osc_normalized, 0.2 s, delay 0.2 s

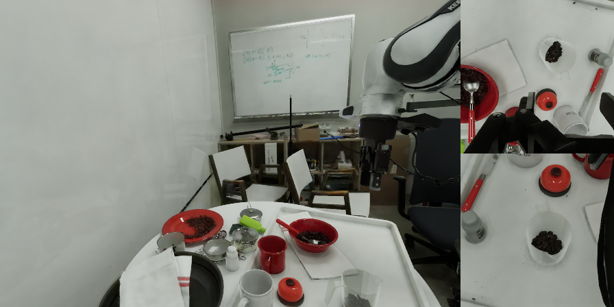R 416 -47 303, 4 27 -96, -31 92 24, 66. Camera 402 562 533, 55 -80 -24, -83 -55 -7

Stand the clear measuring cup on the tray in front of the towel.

[0.019, 0.059, -0.155, -0.055, 0.013, 0.050, -0.40]
